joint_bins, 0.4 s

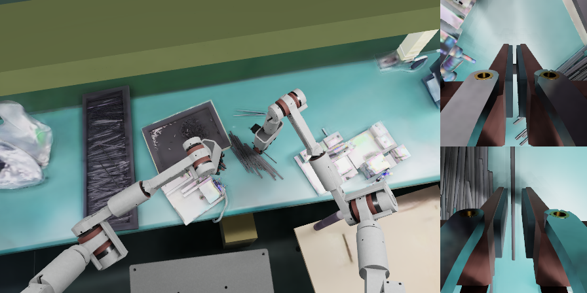R joints 145 -74 -124 -72 41 113 -12, 526 -259 16, 0 0 -100, 65 -76 0, 11. L joints -125 -111 153 -73 -26 92 -138, 473 -115 39, 5 -24 -97, 93 -34 13, 3. Camera 136 -65 1342, 30 -4 -95, -11 -99 1

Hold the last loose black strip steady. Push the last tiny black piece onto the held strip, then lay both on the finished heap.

125 126 133 129 122 128 125 35 128 128 128 128 128 128 128 4
